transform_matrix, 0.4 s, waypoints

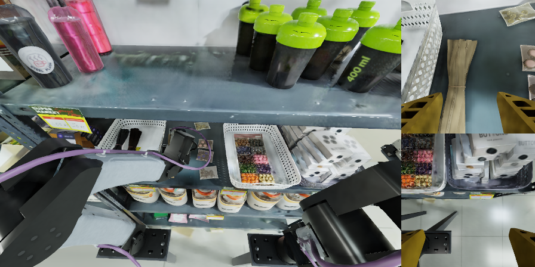R 110 -395 222, 46 0 -89, 2 -100 1, 93. L 320 142 60, 76 15 -64, 8 -99 -14, 59. Camera -57 27 584, 67 2 -74, 4 -100 0
right matrix: 0.886 0.025 0.463 0.110 0.027 -1.000 0.002 -0.395 0.463 0.011 -0.886 0.222; gripper: 0.093
left matrix: 0.650 0.076 0.756 0.320 -0.060 -0.987 0.150 0.142 0.758 -0.143 -0.637 0.060; gripper: 0.059

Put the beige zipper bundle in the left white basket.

right matrix: 0.886 0.025 0.464 0.110 0.027 -1.000 0.002 -0.395 0.463 0.011 -0.886 0.222
left matrix: 0.651 0.175 0.739 0.321 0.001 -0.973 0.230 0.154 0.759 -0.149 -0.634 0.046; gripper: 0.058
